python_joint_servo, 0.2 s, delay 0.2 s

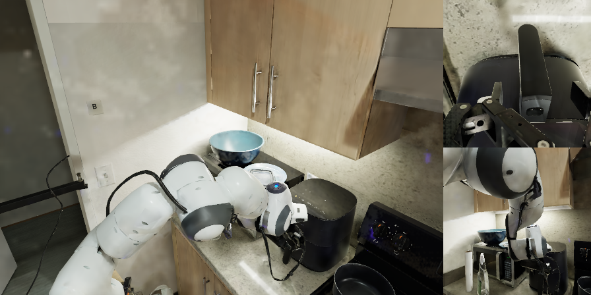R joints -50 42 34 -107 -47 160 24, 691 -182 150, 37 -5 -93, 15 99 1, 77. Camera -134 -590 986, 65 64 -42, 70 -71 0
arm.servo_j([-0.871, 0.735, 0.602, -1.869, -0.815, 2.785, 0.428])
arm.gripper.move(0.077)

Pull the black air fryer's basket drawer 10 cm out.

arm.servo_j([-0.822, 0.800, 0.560, -1.801, -0.845, 2.795, 0.447])
